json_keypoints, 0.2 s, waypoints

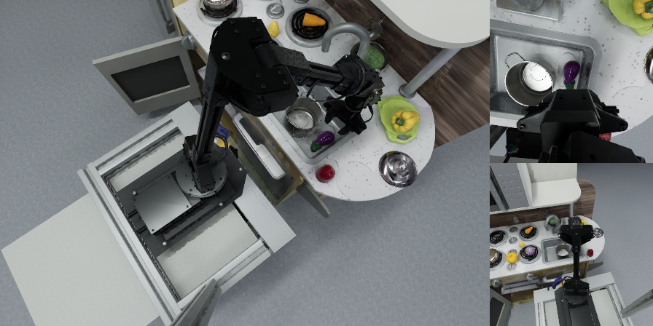R 313 -71 127, 0 0 -100, 17 -99 0, 29. Camera -4 -153 675, 16 22 -96, 81 -58 0
{"arm": {"points": [313.3, -71.2, 247.0, 309.1, -47.0, 127.0, 317.1, -94.9, 126.9]}}

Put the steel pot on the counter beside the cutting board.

{"arm": {"points": [312.3, -47.2, 231.9, 304.6, -22.7, 112.1, 317.5, -71.0, 111.8]}}
